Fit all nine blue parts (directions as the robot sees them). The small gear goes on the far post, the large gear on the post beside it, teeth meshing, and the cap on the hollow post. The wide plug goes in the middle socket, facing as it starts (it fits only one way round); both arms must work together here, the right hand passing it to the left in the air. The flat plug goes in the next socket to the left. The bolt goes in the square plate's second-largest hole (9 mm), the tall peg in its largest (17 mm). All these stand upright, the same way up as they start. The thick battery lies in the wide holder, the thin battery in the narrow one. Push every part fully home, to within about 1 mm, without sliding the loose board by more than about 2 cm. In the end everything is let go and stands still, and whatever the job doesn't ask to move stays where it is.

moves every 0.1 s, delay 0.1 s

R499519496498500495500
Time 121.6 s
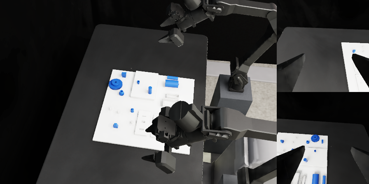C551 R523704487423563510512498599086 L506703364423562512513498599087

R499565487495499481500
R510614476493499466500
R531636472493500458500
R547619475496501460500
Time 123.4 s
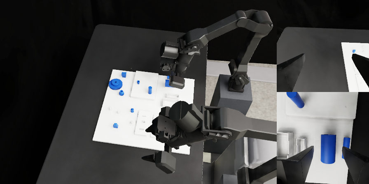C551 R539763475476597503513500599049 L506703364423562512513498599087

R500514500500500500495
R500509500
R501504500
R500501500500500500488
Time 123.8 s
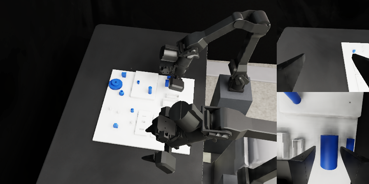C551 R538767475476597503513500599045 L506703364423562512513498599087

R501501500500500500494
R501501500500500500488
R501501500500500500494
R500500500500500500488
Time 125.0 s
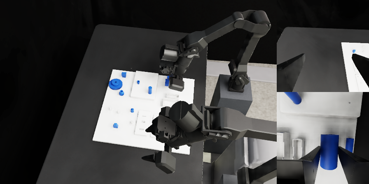C551 R539764475477597503513500599028 L506703364423562512513498599087

R497476477500501500500
R498485482
R500495495
hold
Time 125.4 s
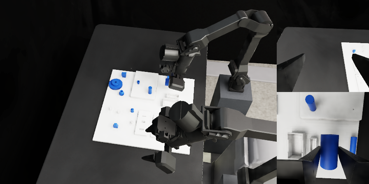C551 R538758469477597503514500599028 L506703364423562512513498599087

hold
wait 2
R498501494
R495503480500501499500
R493505463499502499500
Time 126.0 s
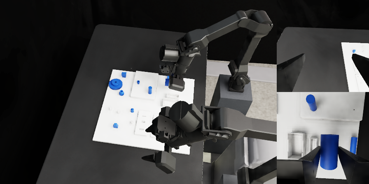C551 R537758466477597504513500599028 L506703364423562512513498599087

R494506455499504500500
R496506456500503501500
R498504469
R500502487
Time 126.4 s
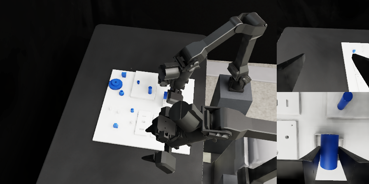C551 R535761449476597504517500598028 L506703364423562512513498599087

R501500498
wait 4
R499501500
R499502500500499500500
R500503499
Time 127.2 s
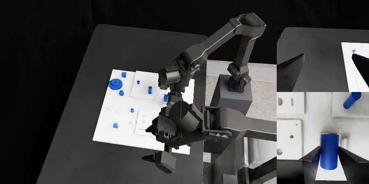C551 R535761449476597504517500599028 L506703364423562512513498599087

R500504500
R500505500
R500504500
R500504500
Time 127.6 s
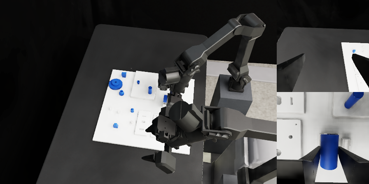C551 R535762449476597504517500599028 L506703364423562512513498599087

R500504500
R501506500
R500500500
R500500500
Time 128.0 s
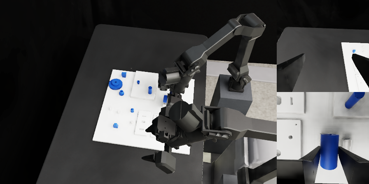C551 R535763449476597504516500599028 L506703364423562512513498599087

hold
hold
hold
hold
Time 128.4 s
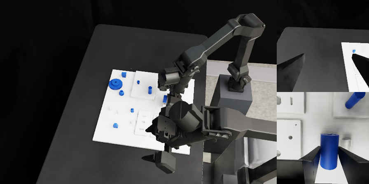C551 R535763449476597504517500599028 L506703364423562512513498599087

R502501500499500498500
R502501500499499496500
R502503501500499497500
R501504500
R501505500
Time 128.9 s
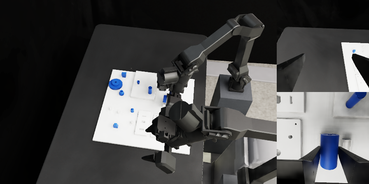C551 R535763449478598503515500599028 L506703364423562512513498599087

R500500500
R500500500
hold
hold
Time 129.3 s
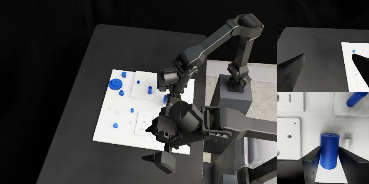C551 R535763449479598503516500599028 L506703364423562512513498599087

hold
R500500500500500501514
R500500500500500501510
R500499500500500500505
R499498499
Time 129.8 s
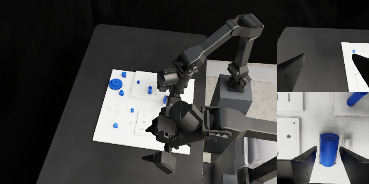C551 R535764449479598503515500599035 L506703364423562512513498599087

R500492499
R500486500
R500480500
R499478500
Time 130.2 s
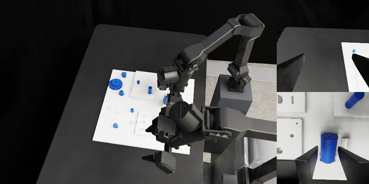C551 R535759449479598504515500599037 L506703364423562512513498599087

R501476511
R502475524
R502485518
R501494505
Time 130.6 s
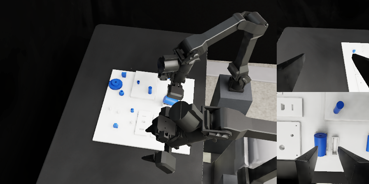C551 R536751455479598504515499599037 L506703364423562512513498599087

hold
hold
R499502507
R497511526
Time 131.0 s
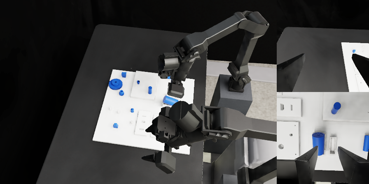C551 R536751455479598503516500599037 L506703364423562512513498599087

R499522548
R504529561500500501500
R509529562501500502500
R512524553
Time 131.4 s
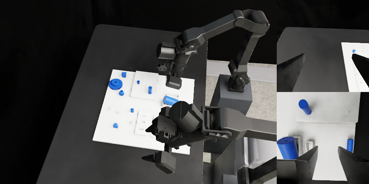C551 R537761477478597504517500599037 L506703364423562512513498599087

R511516533501500501500
R505507513
R501502502
hold
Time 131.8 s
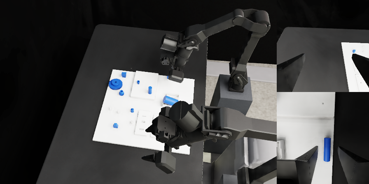C551 R540765486477597504517500599037 L506703364423562512513498599087

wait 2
R501501499499500500495
R501502500499500500495
R501503499500500501492
R500503499
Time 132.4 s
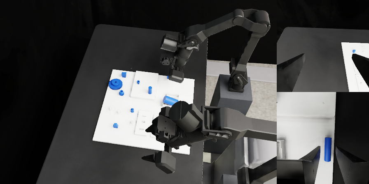C551 R540766486477597503517501599030 L506703364423562512513498599087

R501504500
R501504500
R501506500
R500508500
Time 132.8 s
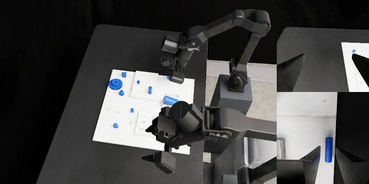C551 R540767485476597503516501599027 L506703364423562512513498599087

R501507500
R500504500
R500501500499501499495
R500501500499501500495
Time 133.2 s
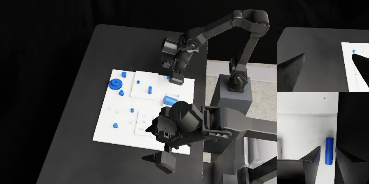C551 R540769485476597503516501599026 L506703364423562512513498599087

R501500500500500500490
R501500500500500500490
R499500500500500500495
R499500500500500500494
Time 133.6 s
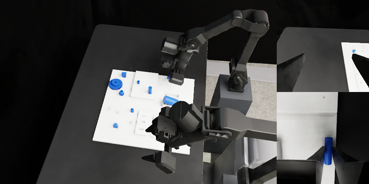C551 R540769485476597503517501599013 L506703364423562512513498599087

R500500500500500500495
R500500500500500500494
R500500500500500500495
R500500500500500500495
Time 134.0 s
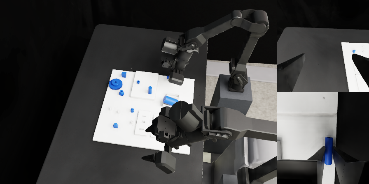C551 R540769485476597503517501599010 L506703364423562512513498599087

R500500500500500500495
R500492500500500500505
R500484500
R499483494
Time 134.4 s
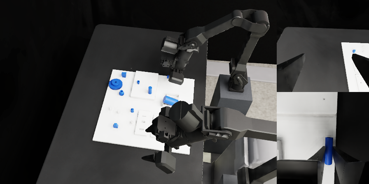C551 R540766485477597503517501599010 L506703364423562512513498599087

R499486488
R499492491
R500497498
hold
